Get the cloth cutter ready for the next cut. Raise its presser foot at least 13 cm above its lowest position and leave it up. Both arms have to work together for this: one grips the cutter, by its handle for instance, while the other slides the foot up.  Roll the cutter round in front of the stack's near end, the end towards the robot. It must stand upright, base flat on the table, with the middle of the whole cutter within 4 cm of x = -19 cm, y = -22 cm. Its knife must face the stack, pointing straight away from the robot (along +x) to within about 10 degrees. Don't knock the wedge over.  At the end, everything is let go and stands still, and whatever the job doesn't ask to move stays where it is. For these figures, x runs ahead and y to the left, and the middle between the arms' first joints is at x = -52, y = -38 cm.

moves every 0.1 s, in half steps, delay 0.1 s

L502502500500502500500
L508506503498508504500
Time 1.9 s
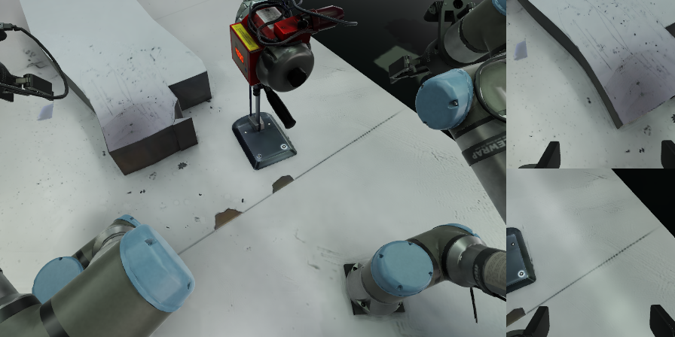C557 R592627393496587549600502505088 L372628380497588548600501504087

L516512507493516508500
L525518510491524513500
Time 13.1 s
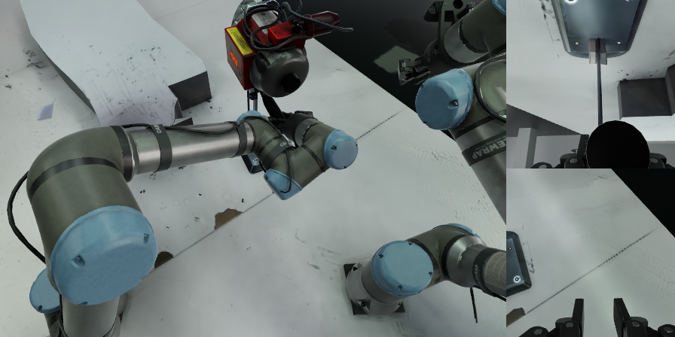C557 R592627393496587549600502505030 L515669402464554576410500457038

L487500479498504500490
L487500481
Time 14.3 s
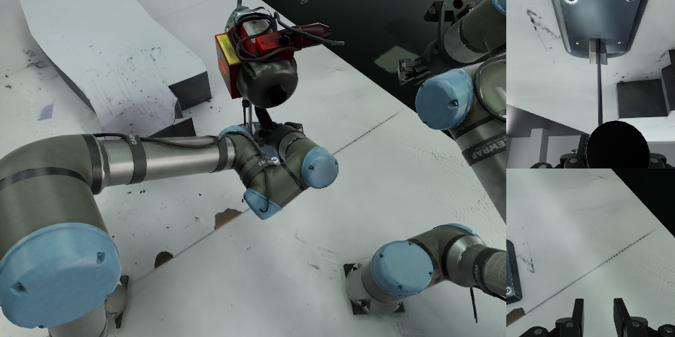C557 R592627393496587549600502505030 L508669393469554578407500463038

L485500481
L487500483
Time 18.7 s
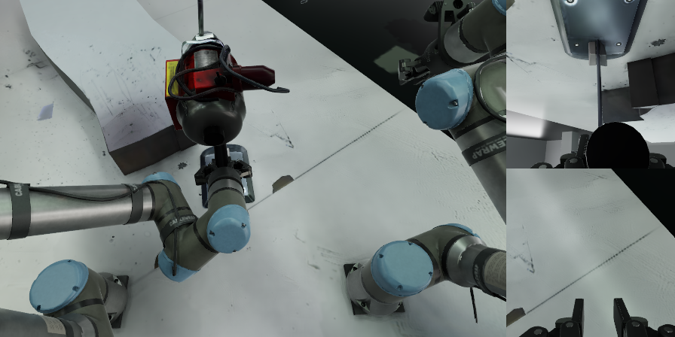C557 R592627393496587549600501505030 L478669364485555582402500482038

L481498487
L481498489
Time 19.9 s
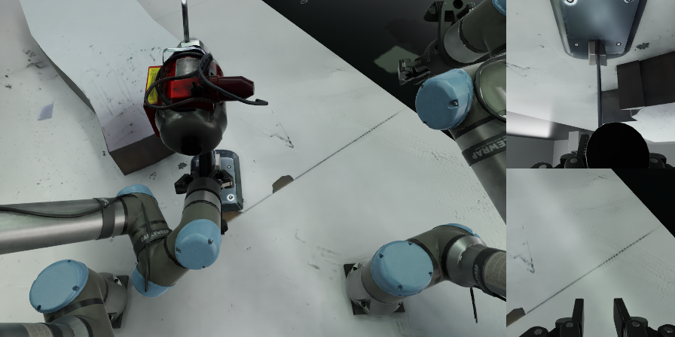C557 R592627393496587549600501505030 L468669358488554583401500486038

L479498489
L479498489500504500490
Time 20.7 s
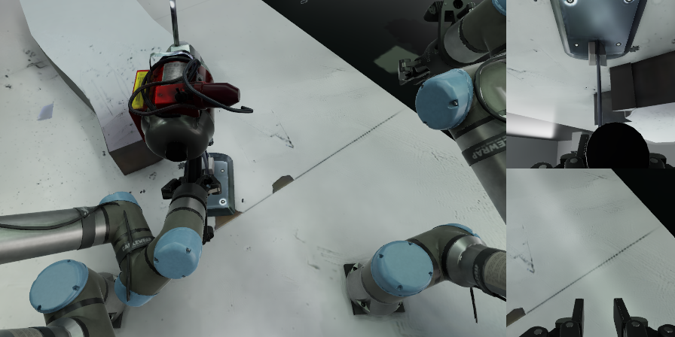C557 R592627393496587549600501505030 L461669354491555583401500489038

L479498491
L479498491502502500490
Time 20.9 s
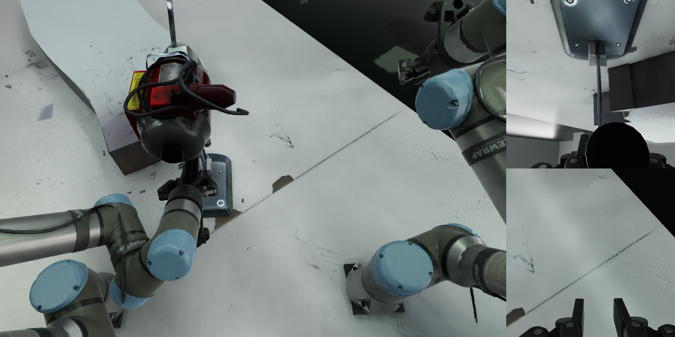C557 R592627393496587549600501505030 L459669353491555583401500490038

L479498491
L479498491
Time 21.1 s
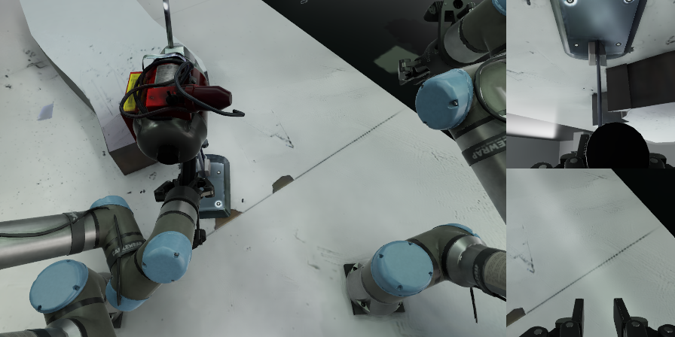C557 R592627393496587549600501505030 L457669352492554583400499490038

L478498493
L478498493500502500490
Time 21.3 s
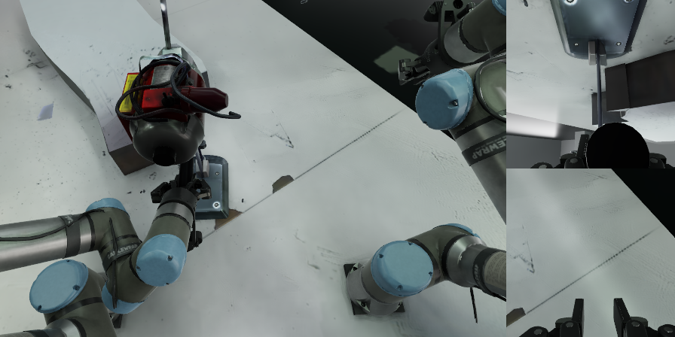C557 R592627393496587549600501505030 L456669351492554584400500491038

L478498493
L479498491
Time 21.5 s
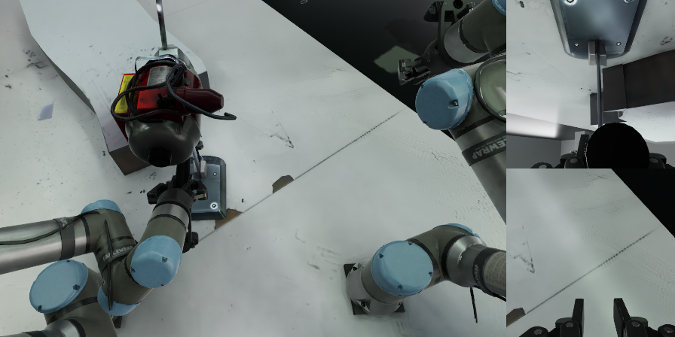C557 R592627393496587549600501505030 L453669350493554584400499491038

L479498491
L478498493
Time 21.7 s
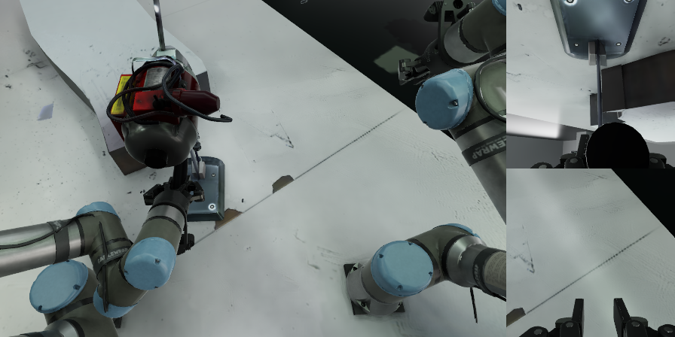C557 R592627393496587549600501505030 L452669349493555584400500492038

L486498495
L486498497
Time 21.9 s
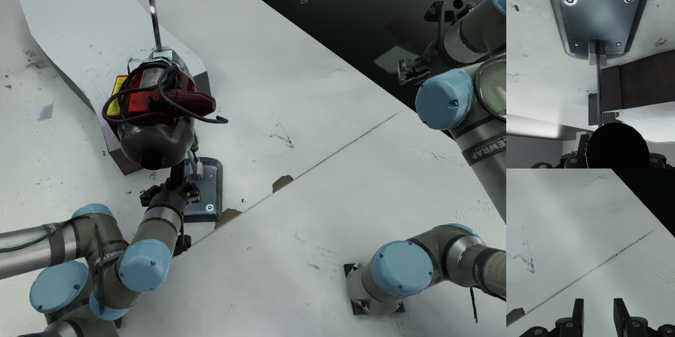C557 R592627393496587549600501505030 L450669349493555584400500492038

L486498495500502498490
L484498495
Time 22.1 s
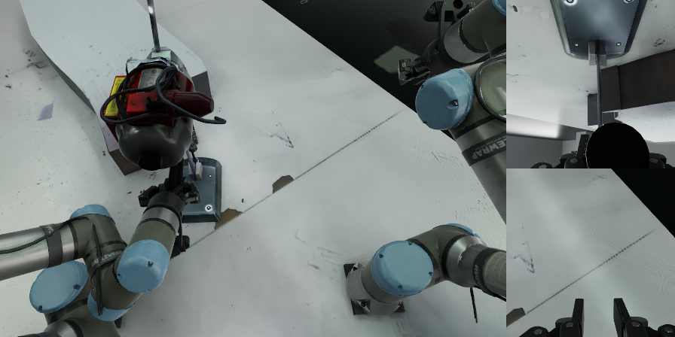C557 R592627393496587549600501505030 L449669348493555584400500492038

L486498495
L488498495
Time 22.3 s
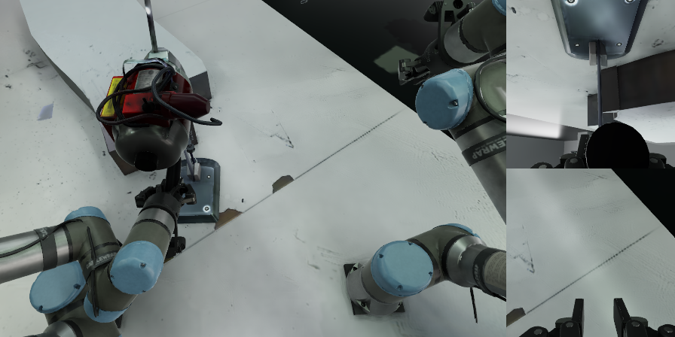C557 R592627393496587549600501505030 L448669348494555583400500493038

L486498495
L488498497
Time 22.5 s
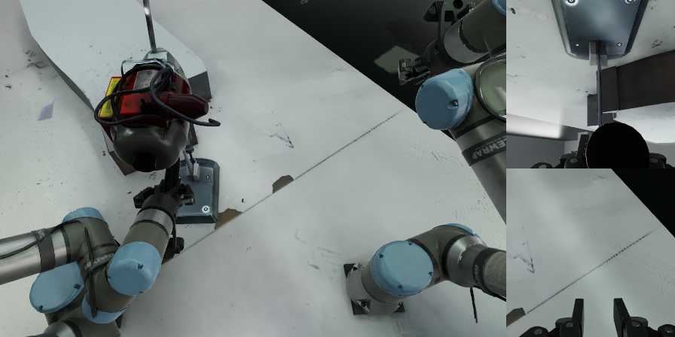C557 R592627393496587549600501505030 L447669348494555583400500493038

L490498499
L492498499
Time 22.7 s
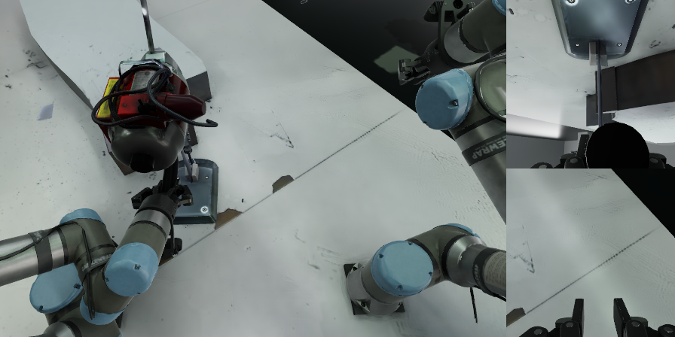C557 R592627393496587549600501505030 L446669347494555583400500493038

L492498497
L492498497
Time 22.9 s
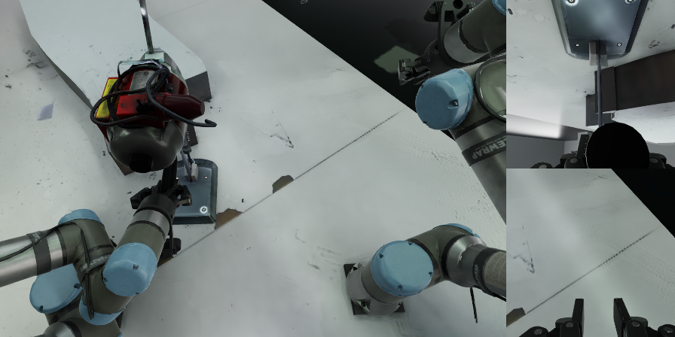C557 R592627393496587549600501505030 L445669347494555583400500493038

L492498497
L492498497
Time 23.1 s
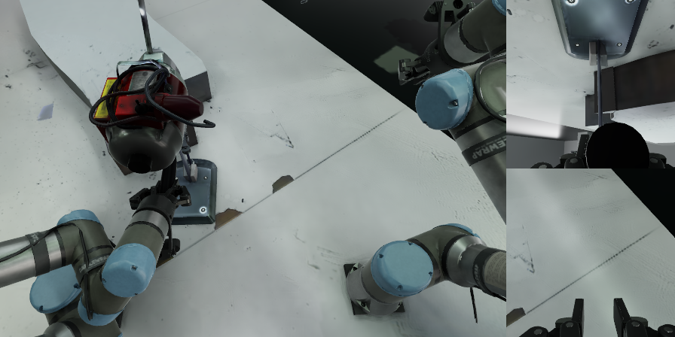C557 R592627393496587549600501505030 L445669347494555583400500493038

L492498497
L492498499
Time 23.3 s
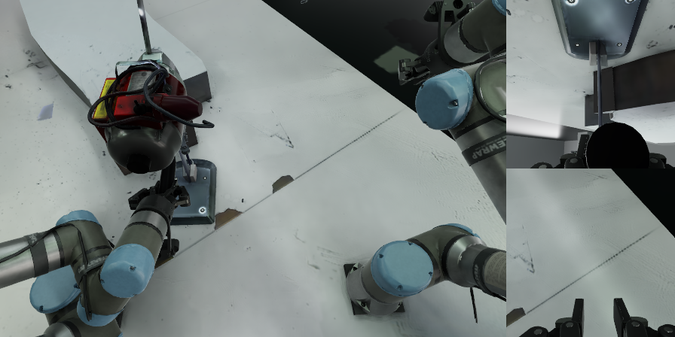C557 R592627393496587549600501505030 L444669347494555583400500493038

L492498499502502500490
L492498499
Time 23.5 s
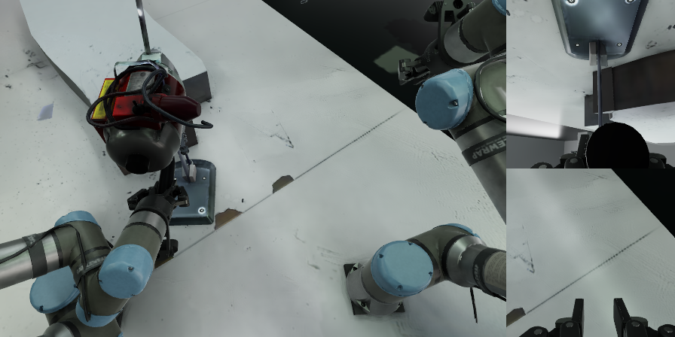C557 R592627393496587549600501505030 L444669347494555584400500493038

L492498497
L494498498
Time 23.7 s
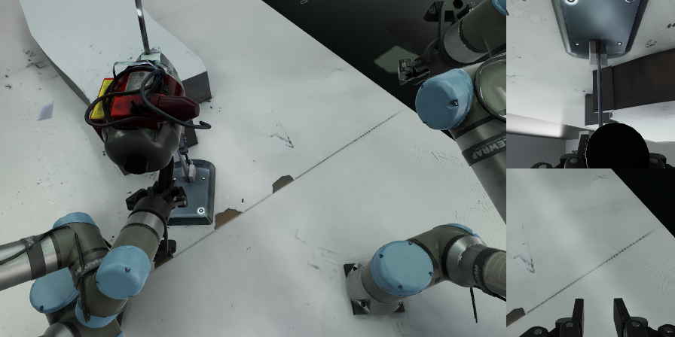C557 R592627393496587549600501505030 L443669346495554584400500494038

L494498498
L494498500
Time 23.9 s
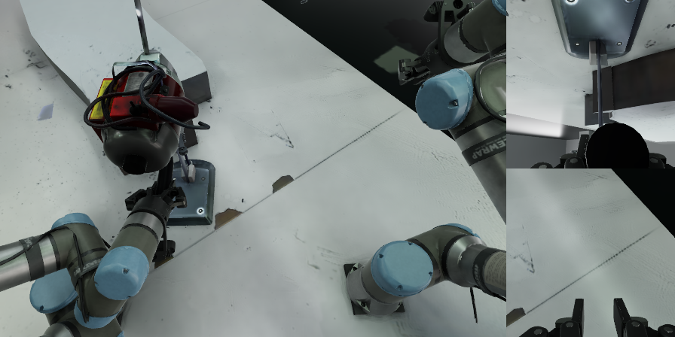C557 R592627393496587549600501505030 L443669346495554584400500494038

L494498500
L496498500
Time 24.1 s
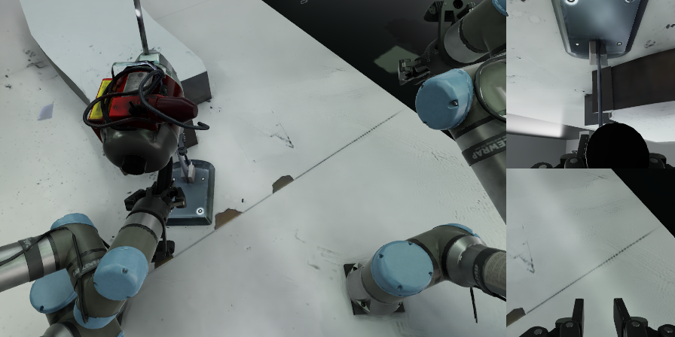C557 R592627393496587549600501505030 L443669346495554584400500494038

hold
hold
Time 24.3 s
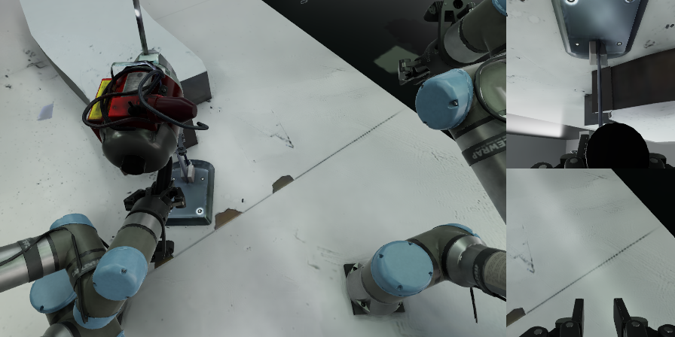C557 R592627393496587549600501505030 L442669346495554584400500494038

hold
R491502507500498500500
R466508526500488502500
R424518553498476506500
R383530578497462510500
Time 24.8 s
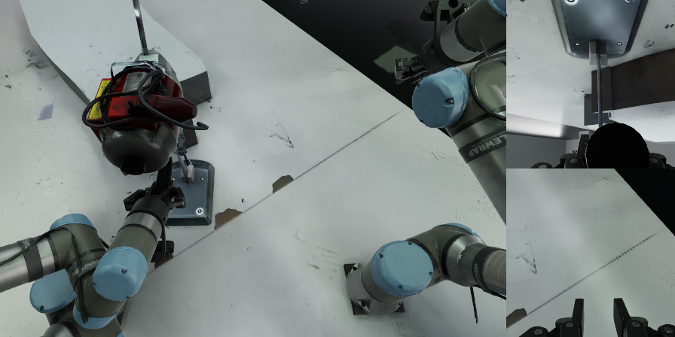C557 R588628396494587549600502509030 L442669346495554584400500494038

R343540598497450512500
R312554608499440514500
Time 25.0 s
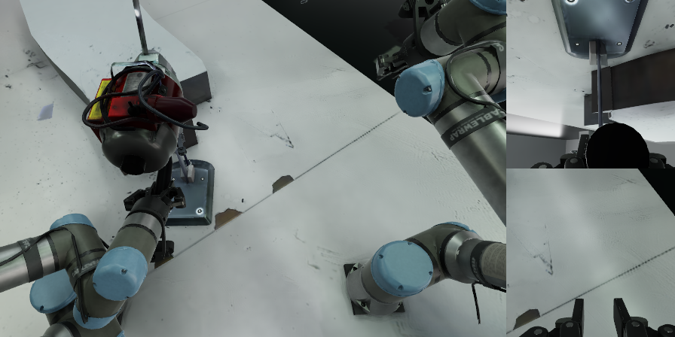C557 R577631403485587547597506522030 L442669346495554584400500494038

R284570608501432518500
R263586601503426522500
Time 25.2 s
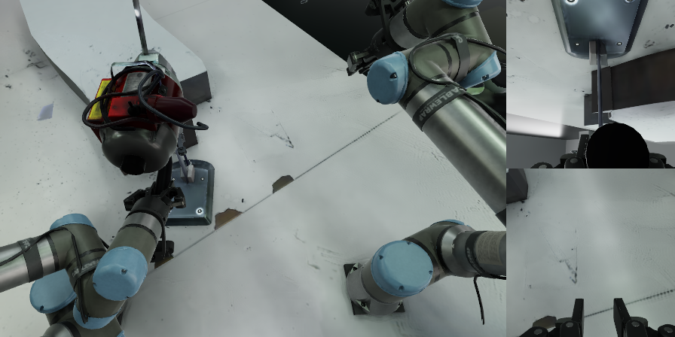C557 R559636413472586542591510540030 L442669346495554584400500494038

R250602584506420524500
R243616563508416527500
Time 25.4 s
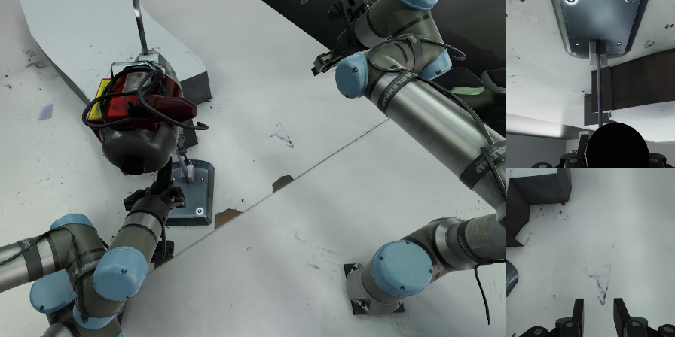C557 R538644422456583534578516561030 L442669346495554584400500494038

R247630537512416529500
R259638510514418533500
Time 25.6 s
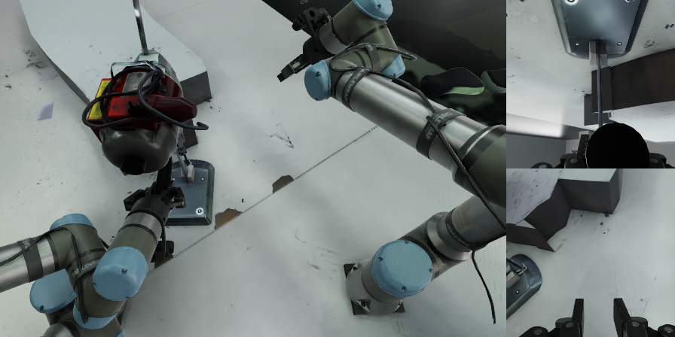C557 R514655428442578523557520579030 L442669346495554584400500494038

R277646481518420535500
R300648457518424537500
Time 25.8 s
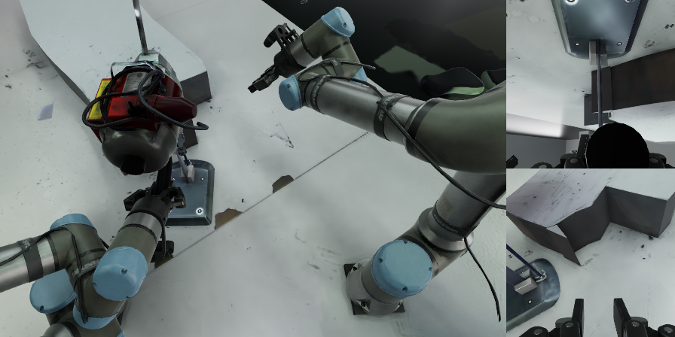C557 R492667428429570510533520592030 L442669346495554584400500494038

R330644437518428537500
R361638423516436537500
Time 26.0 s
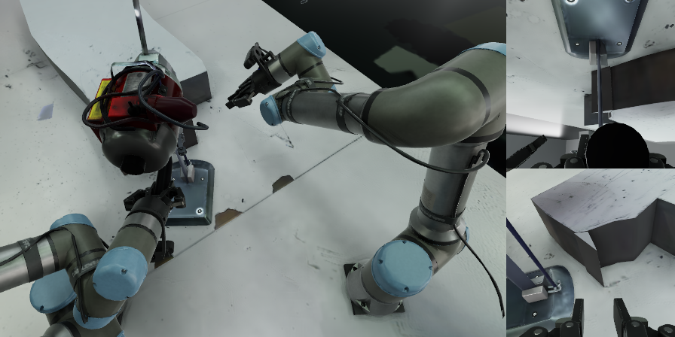C557 R475681424421561495508517598030 L442669346495554584400500494038

R389626415516444535500
R417610414514454531500
